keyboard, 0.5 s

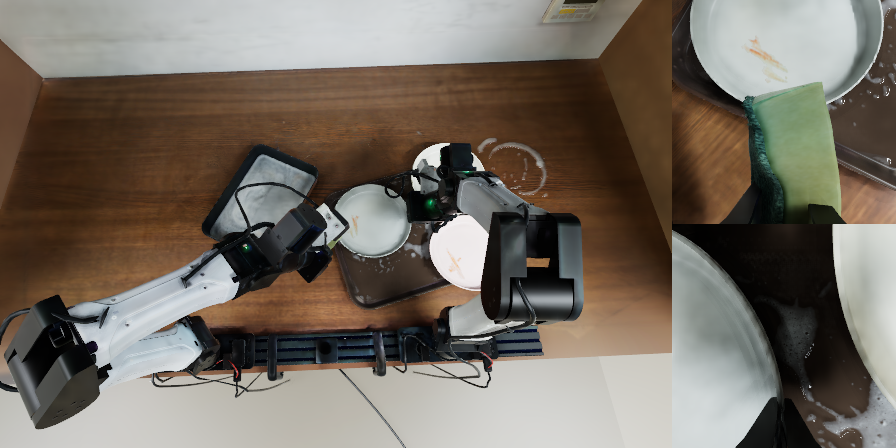R 170 813 342, -34 92 19, 94 32 14, 3. L -32 729 232, 41 83 37, 68 -1 -73, 18. Camera 843, -1 93 36, 100 1 0

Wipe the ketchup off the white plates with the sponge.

R> x3 L> d4 f1 s4 e1 x7
